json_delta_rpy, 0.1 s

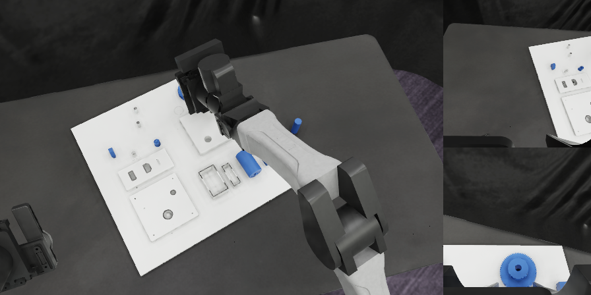R 631 -87 54, 84 23 -49, 26 -97 -1, 44. L 334 255 207, 71 1 -70, 2 -100 1, 73. Camera 159 -2 780, 40 -13 -91, -29 -96 1

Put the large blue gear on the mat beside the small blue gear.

{"right": {"position": {"x": 2.9, "y": -0.1, "z": -1.9}, "rotation": {"roll": -0.2, "pitch": 0.1, "yaw": -0.1}, "grip": 0.61}}
